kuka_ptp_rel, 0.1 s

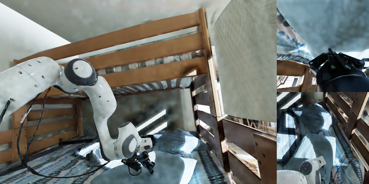R joints 37 48 -10 -115 -17 191 24, 593 339 102, 44 20 -88, -43 90 -1, 0. Camera 377 -393 502, 24 97 10, 97 -23 -9

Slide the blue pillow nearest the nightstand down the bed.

PTP_REL {A1 0.96, A2 -0.08, A3 -0.12, A4 -0.77, A5 0.40, A6 -0.14, A7 0.29}
